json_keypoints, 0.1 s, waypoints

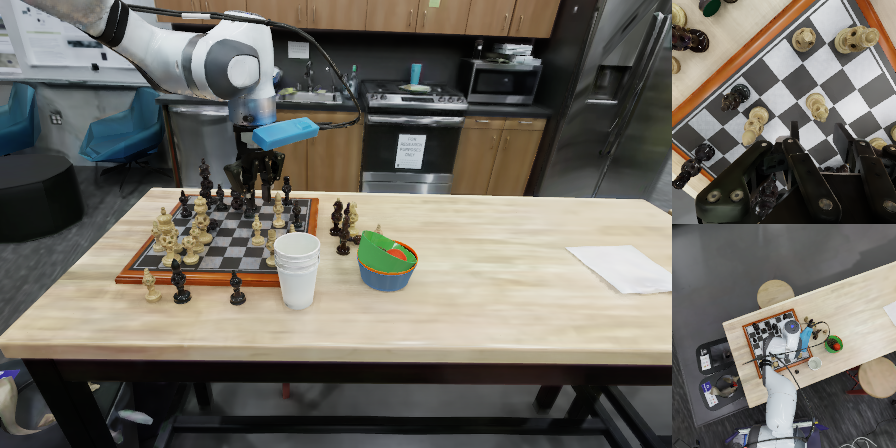R 593 -161 120, 0 0 -100, -89 46 0, 40. Camera -68 -456 467, 85 16 -49, 21 -98 3
{"arm": {"points": [593.4, -161.3, 240.5, 619.7, -175.0, 120.4, 566.9, -147.4, 120.5]}}

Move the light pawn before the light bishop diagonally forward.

{"arm": {"points": [579.5, -158.4, 233.7, 606.0, -172.4, 113.7, 553.2, -144.6, 113.7]}}
